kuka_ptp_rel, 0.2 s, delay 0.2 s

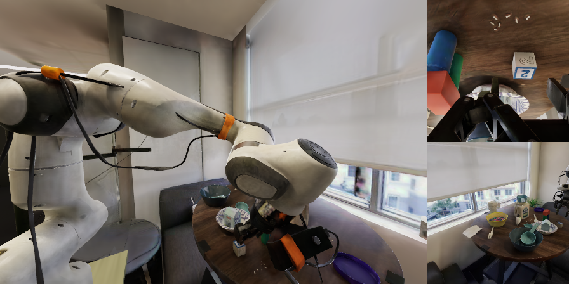R joints -25 3 -5 -117 29 103 -126, 482 -149 79, 4 53 -85, -100 7 -1, 58. Camera 216 -457 403, 43 90 -7, 90 -44 -2

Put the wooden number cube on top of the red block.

PTP_REL {A1 0.10, A2 -0.15, A3 -0.03, A4 -0.18, A5 -0.07, A6 0.03, A7 0.08}
GRIP(58.2)
